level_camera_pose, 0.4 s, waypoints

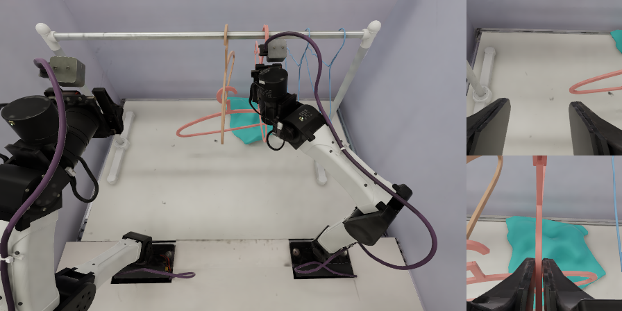R 92 433 513, -3 14 99, 100 -3 3, 5. L -283 378 352, -3 20 98, 100 1 3, 44. Camera 851, 1 86 52, 100 -2 0
R523608378497514599600497503005 L429594338497520598600501503044

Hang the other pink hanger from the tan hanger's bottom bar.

R518606377500512599600500500000 L429594338498520598600501502044
